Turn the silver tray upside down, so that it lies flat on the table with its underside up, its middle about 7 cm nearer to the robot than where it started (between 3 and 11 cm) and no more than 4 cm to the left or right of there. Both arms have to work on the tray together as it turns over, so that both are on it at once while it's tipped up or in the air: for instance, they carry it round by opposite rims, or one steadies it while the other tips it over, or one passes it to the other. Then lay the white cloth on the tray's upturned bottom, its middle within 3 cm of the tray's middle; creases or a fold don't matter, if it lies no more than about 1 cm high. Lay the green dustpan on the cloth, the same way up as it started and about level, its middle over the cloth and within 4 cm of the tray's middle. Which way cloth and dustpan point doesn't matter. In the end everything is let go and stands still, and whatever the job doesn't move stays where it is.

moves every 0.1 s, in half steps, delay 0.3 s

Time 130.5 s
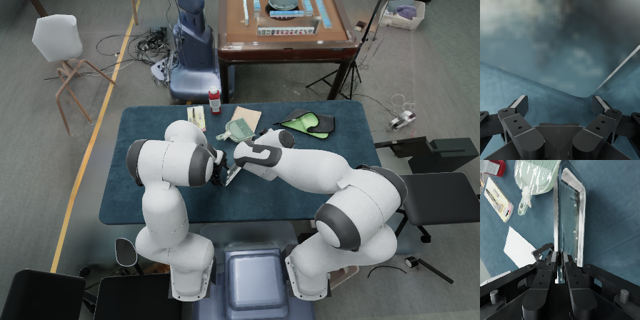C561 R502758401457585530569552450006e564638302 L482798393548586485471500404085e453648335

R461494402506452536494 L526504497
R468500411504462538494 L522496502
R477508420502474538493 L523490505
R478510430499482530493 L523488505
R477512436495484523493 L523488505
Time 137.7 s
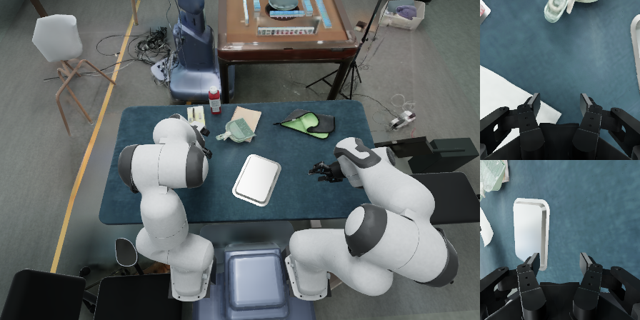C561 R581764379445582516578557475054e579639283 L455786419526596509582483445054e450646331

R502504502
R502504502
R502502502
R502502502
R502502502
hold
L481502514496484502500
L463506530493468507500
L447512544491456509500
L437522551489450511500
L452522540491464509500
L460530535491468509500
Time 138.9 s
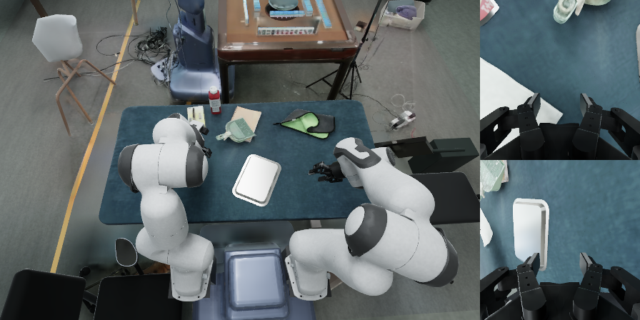C561 R581764379446582516578557475054e579639283 L453786421524597510586483453054e450646332

L469532530491470507500
L471532529493470507500
L478524523495478507500
L484524518495480507500
L489524511497482506500
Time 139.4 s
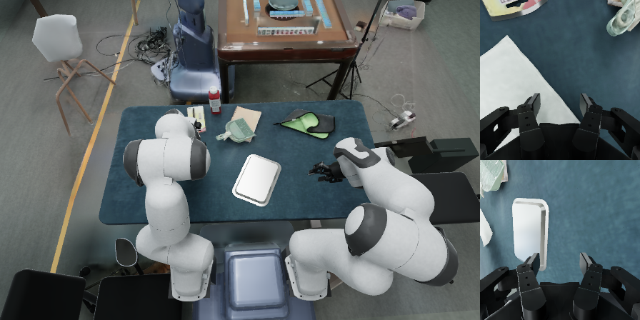C561 R581764379446582516579557475054e580639283 L444790428518598509596485476054e451650338

L491522509497484506500
L491522509497486506500
L491520509496486504500
L489520509496486504500
L489520509496486504500
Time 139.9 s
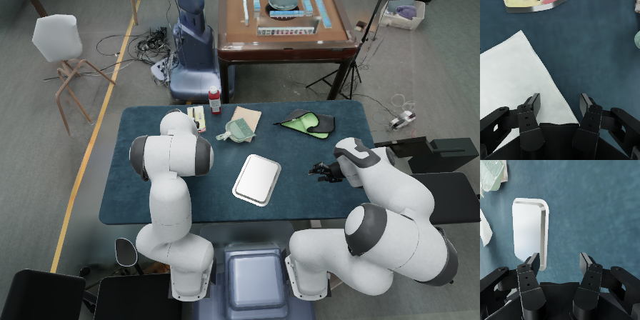C561 R581764379446582516579557475054e580639283 L442794430514599508598487489054e453653343

L493514507498490504500
L495508507500494504500
L497502506
L498500504
L498498504
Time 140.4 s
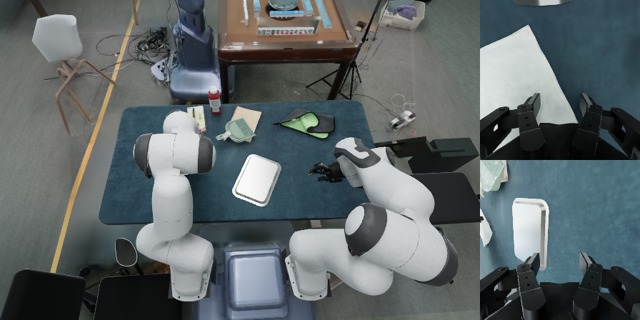C561 R581764379446582516579557475054e580639283 L441797431512599507599488496054e454656346

L498498504
L498498504
hold
hold
hold
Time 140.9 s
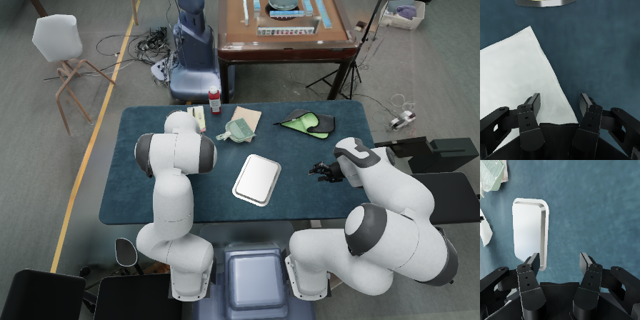C561 R581764380446582516579557475054e580639283 L440797431511599507599489497054e454656346

hold
hold
hold
hold
hold
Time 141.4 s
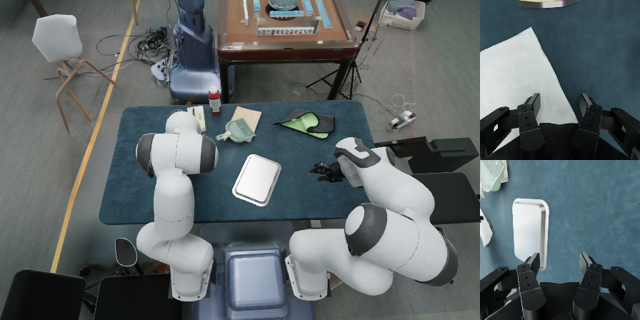C561 R581764380446582516579557475054e580639283 L440798431510599507599490497054e455656346

R480504522497502492500 L500500500496488502500
R461506545494502485500 L500500502494476505500
R459506547494504483500 L500500502494478505500
R446508558490506483500 L502502500493478505500
R443510565490508483500 L500502498493478505500
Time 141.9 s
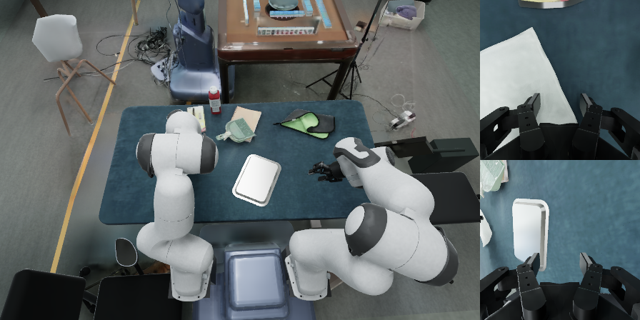C561 R580764380447583516579556476054e579639284 L440797432510599508599490501054e456656346

R440510573490510483500 L496502498491476507500
R453510562492508487500 L496500496491482505500
R451514564492510487500 L495500494489484505500
R449516566492510487500 L495500494489482505500
R442516575492512485500 L493500495489478507500
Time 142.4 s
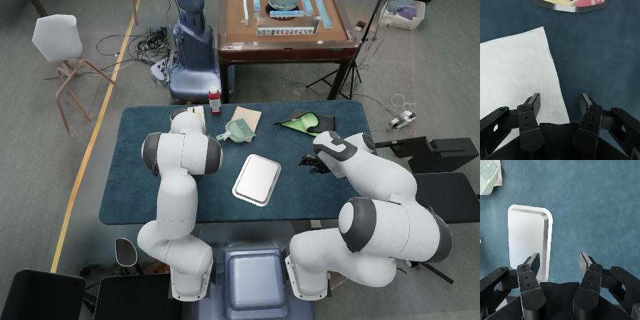C561 R572765389456589513585545474054e578638290 L441798433507599508598492516054e459657346

R451512562495510489500 L493500493489484507500
R451516564494510487500 L495502493489482507500
R453520564492510485500 L495502493489482505500
R448522570492510481500 L493502493489478505500
R454518559494510485500 L493500493489484505500
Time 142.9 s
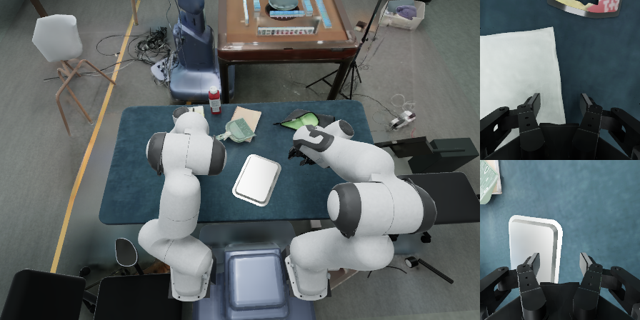C561 R561767401466593510589536471054e573638303 L441797434504600505595495530054e462658347

R451524564494510485500 L491500491491490505500
R451528566494510485500 L493500491491496505500
R446532573494510483500 L493500489492500503500
R454524559496510486500 L493500489492500503500
R452534560496510486500 L493500489492500503500
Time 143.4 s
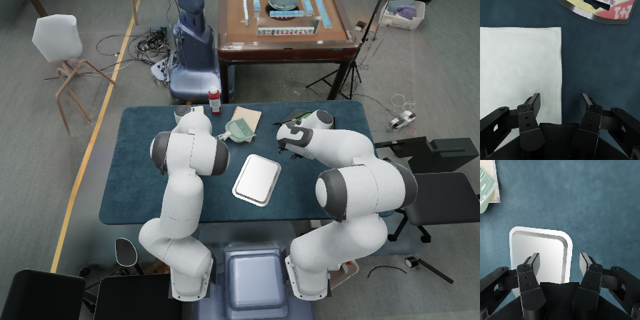C561 R552771411476597507591525468054e568640315 L441798434502600503591497540054e464659347

R452542560494510485500 L495500491494500503500
R449548564494510483500 L497500494
R456538555497510488500
R459550549495510489500
R465562542494510487500
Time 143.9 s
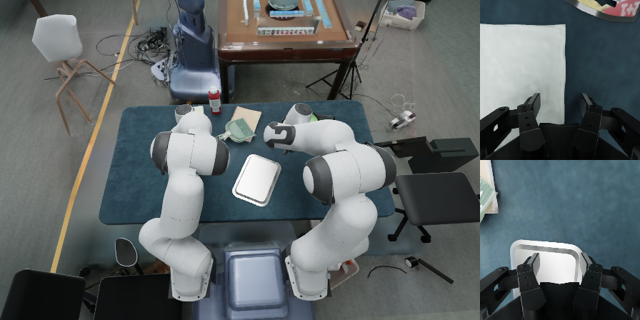C561 R544778421487599504593514466054e563644327 L440798433501600500591499541054e464659347

R466570540494512483500
R472580533496510484500
R477586527497510488500
R488570519499508494500
R496554517502508498500
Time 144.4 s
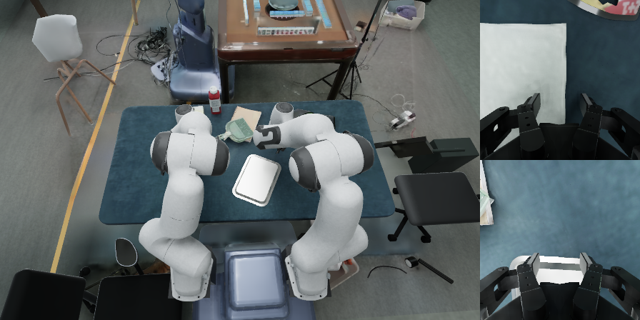C561 R537789428497600500593503464054e556651339 L440798433500600500591500541054e464659347

R494524501504508500500
R486502485504508502500
R500500500500500500500
hold
hold
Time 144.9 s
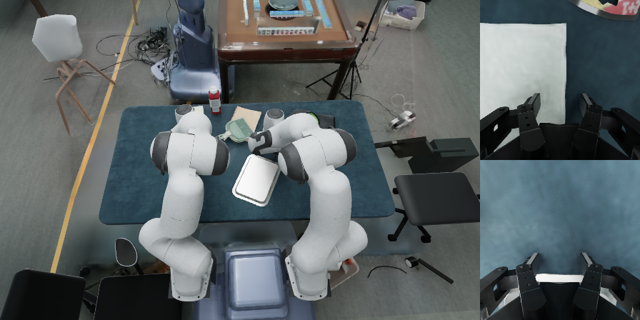C561 R535802429501600498593498464054e551659348 L440798433500600500591500541054e464659347

hold
R498492496502506502500
R497486492504512502500
R490486483504512502500
R483486474504512502500
R478486464504508504500
R473486455504508504500
R474486447502506504500
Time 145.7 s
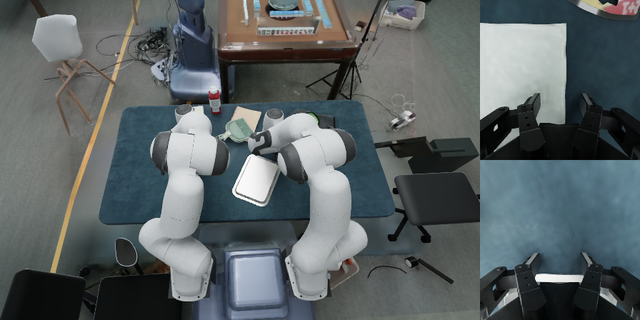C561 R535802429501600498593498463054e551659348 L440798433500600500591500541054e464659347

R475486438500506504500
R478486434500506502500
R480486434500506502500
R482486432500506502500
R484486431498506502500
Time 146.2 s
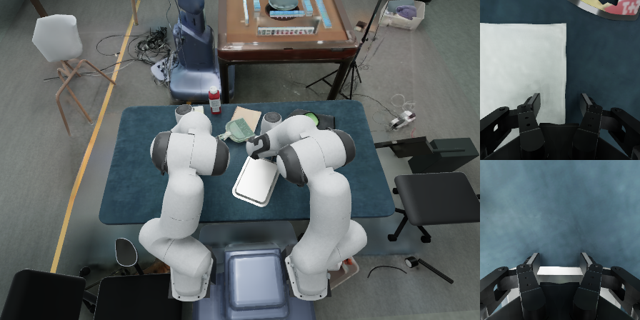C561 R532802425501600500593499463054e550658346 L440798433500600500591500541054e464659347

R484486433498506502500
R486486433500506502500
R488486443
R491486455
R498462468503504512500
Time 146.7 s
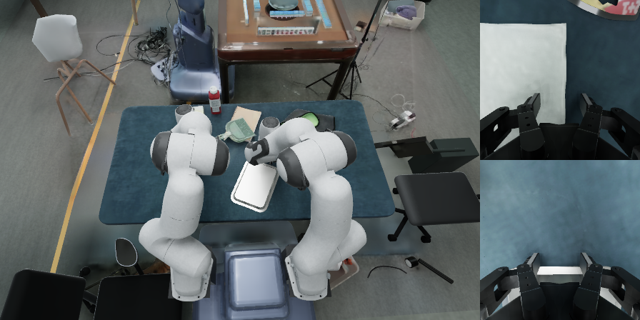C561 R530802419501600500593499462054e549656343 L440798433500600500591500541054e464659347

R506436479506502519500
R528404479509500527500
R550376476510500533500
R574366463512500533500
R588370446512498533500
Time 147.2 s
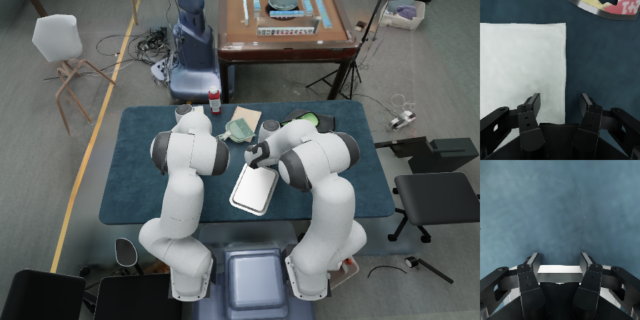C561 R529801415498600500593502462054e551653339 L440798433500600500591500541054e464659347

R587390430511498529500
R582408422511498527500
R566428426509500523500
R562440427509500523500
R564446428509500523500
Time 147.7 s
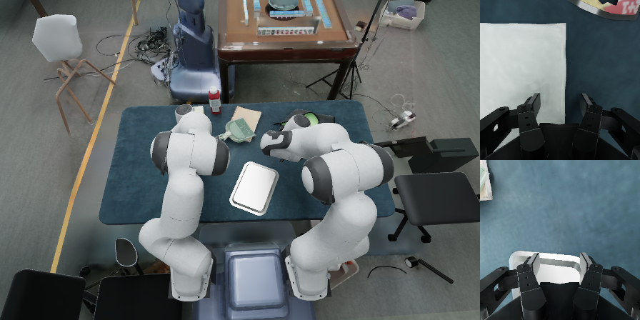C561 R541784414481598506592519465054e563644327 L440798433500600500591500541054e464659347

R563450433509500523500
R567452430509500523500
R567452430511500525500
R561454433511502523500
R561454431511502525500
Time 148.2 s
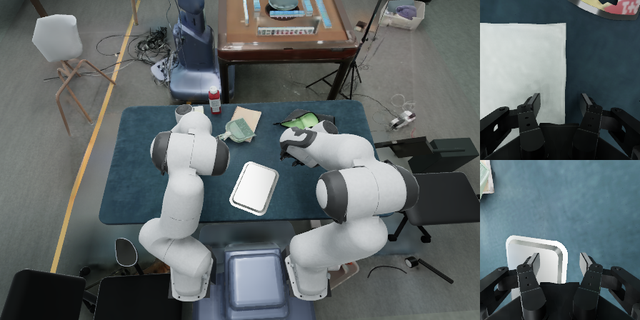C561 R556775403468594509589533469054e570639311 L440798433500600500591500541054e464659347

R555458433511502525500
R547460438513500523500
R535466450512502519500
R523470457510502517500
R516474460510502515500
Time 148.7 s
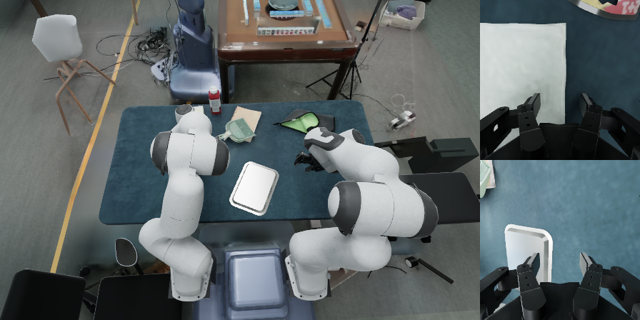C561 R570770393458590511585544472054e574638300 L440798433500600500591500541054e464659347

R514476464508500515500
R512478466508500513500
R511478471507502511500
R507478473507502509500
R505478473507502509500
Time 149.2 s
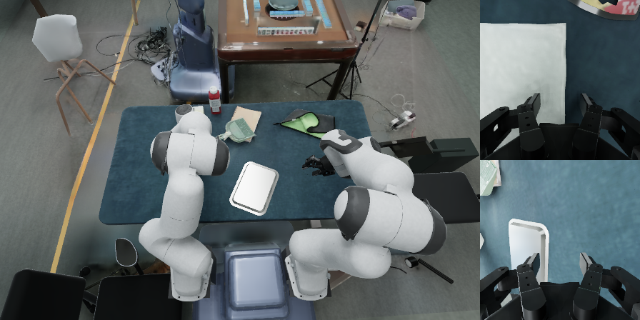C561 R576768388451586513582551474054e576638295 L440798433500600500591500541054e464659347

R505478471507500509500
R505480473507500509500
R501482476507500507500
R498482478507500505500
R494482481504500504500
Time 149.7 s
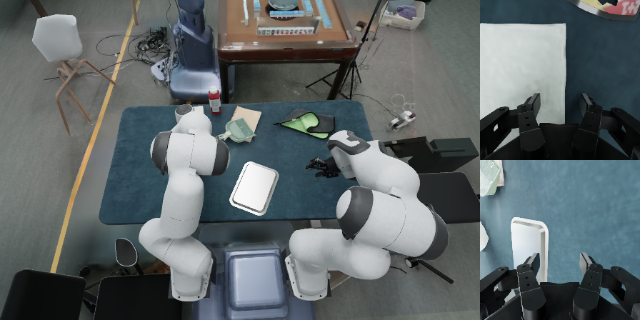C561 R579767386447584514580555474054e577638294 L440798433500600500591500541054e464659347

R492482483504500504500
R492484483504500504500
R492484483504502504500
R494484485
R495486489
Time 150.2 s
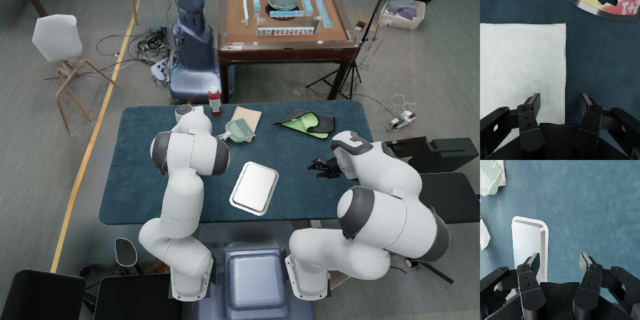C561 R580767385446583515579556475054e577638293 L440798433500600500591500541054e464659347

R495490494
R496496498
hold
R500506504
R502506504
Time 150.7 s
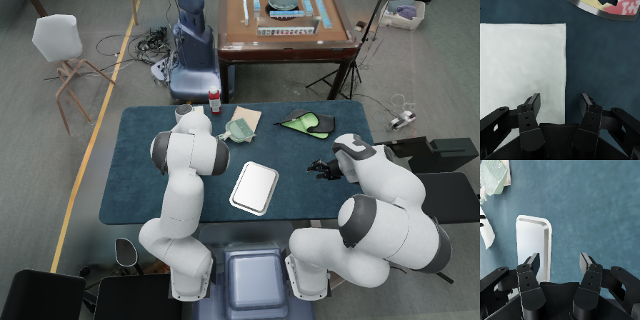C561 R579765383445582517578558475054e577638288 L440798433500600500591500541054e464659347

R504506504
R504506504
R504506504
R504506504
R504506504
R504506504
R505504506
R505502506
R505500506
R503498506
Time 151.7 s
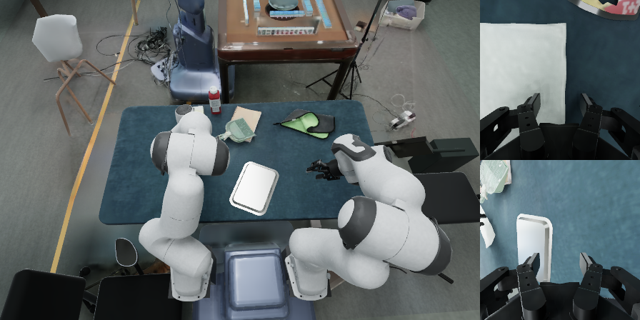C561 R579765382445582517578558476054e577638287 L440798433500600500591500541054e464659347

R500498504
hold
hold
hold
hold
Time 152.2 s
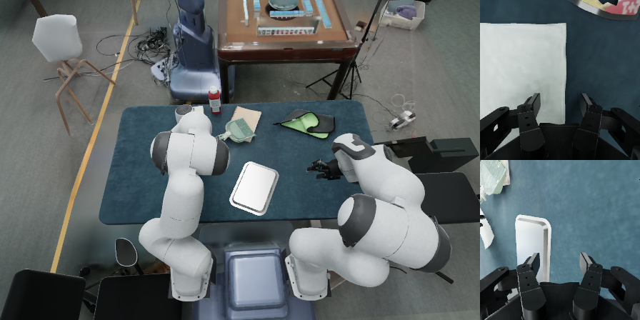C561 R580765383445582517578557475054e577638288 L440798433500600500591500541054e464659348

L498504504
L497508508
L497510510500502500500
L497516510
L497520510
L497524510
L495528511
L495532511
L493534511
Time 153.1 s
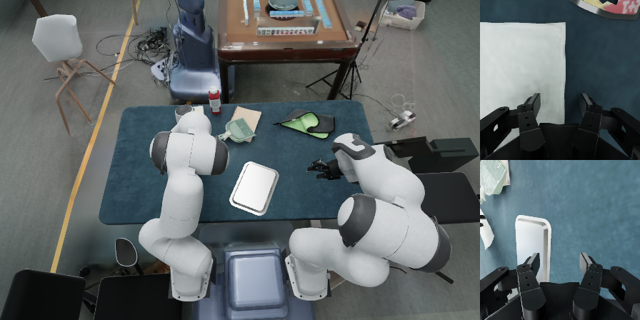C561 R580765383445582517578557475054e577638288 L440798433501600500591499541054e463659348

L495534513
L495534513
L496534515
L496536515
L500500500500500500500
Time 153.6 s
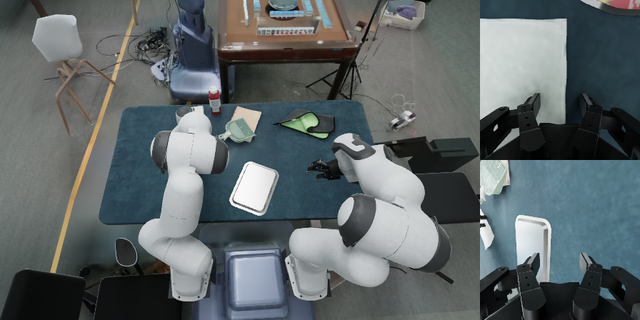C561 R580765383445582517578557475054e577638288 L440801432500600500591500541054e463660349

hold
hold
hold
L500502498500500500460
L500502498500500500460
